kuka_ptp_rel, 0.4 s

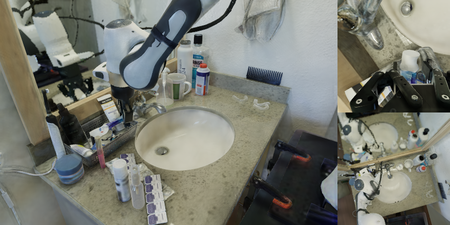R joints 11 38 2 -103 -18 150 -37, 677 140 67, 19 -9 -98, -87 45 -21, 54. Camera 112 573 503, 55 -66 -51, -77 -64 -1

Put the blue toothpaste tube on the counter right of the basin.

PTP_REL {A1 0.41, A2 0.13, A3 -0.31, A4 0.36, A5 -0.12, A6 -0.58, A7 0.45}
GRIP(9.2)
